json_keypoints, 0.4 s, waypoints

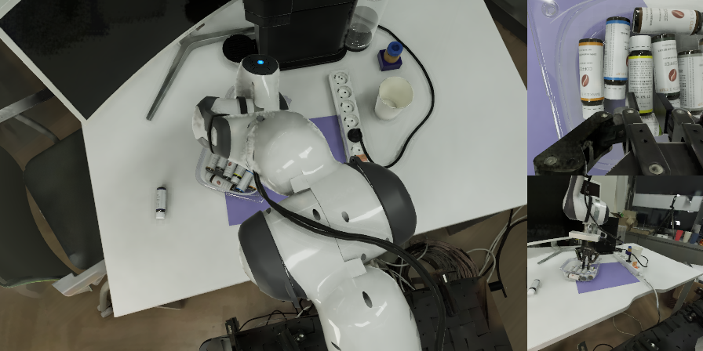R 569 116 39, -19 17 -97, 64 77 1, 24. Camera 182 156 1163, 28 -6 -96, -22 -97 0
{"arm": {"points": [591.8, 96.3, 154.7, 554.9, 99.6, 38.4, 583.0, 133.3, 38.7]}}

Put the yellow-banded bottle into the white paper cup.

{"arm": {"points": [597.2, 101.0, 153.4, 555.0, 99.6, 39.0, 582.1, 133.9, 36.9]}}
